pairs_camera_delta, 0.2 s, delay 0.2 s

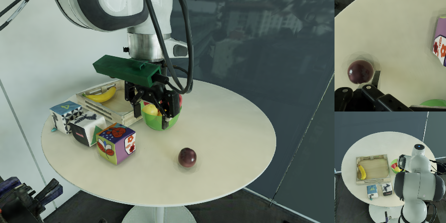R -42 28 473, -2 86 50, -83 -30 47, 88. Camera 387, 3 -87 -49

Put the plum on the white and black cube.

position x=+70 y=+17 z=+0 rotation rx=-1.1 ry=-0.7 rz=+0.7 grip=-1
